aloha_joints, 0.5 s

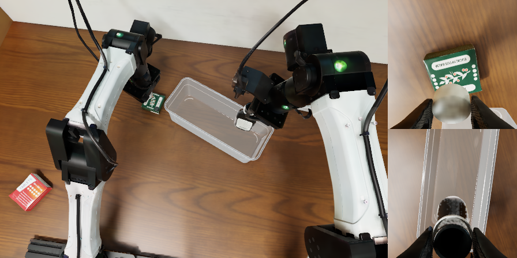R joints 14 119 127 -86 -19 -56, 407 -94 240, 11 35 -93, 95 -33 -1, 28. L joints -6 142 133 -79 1 -71, 491 200 89, 5 -1 -100, 90 -42 5, 29. Camera 156 13 777, 33 4 -94, 13 -99 1
[-0.102, 2.473, 2.326, -1.379, 0.025, -1.240, 0.32, 0.242, 2.075, 2.224, -1.505, -0.327, -0.977, 0.32]

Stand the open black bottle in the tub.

[-0.114, 2.474, 2.332, -1.379, 0.024, -1.234, 0.00, 0.230, 2.056, 2.239, -1.520, -0.373, -0.989, 0.00]
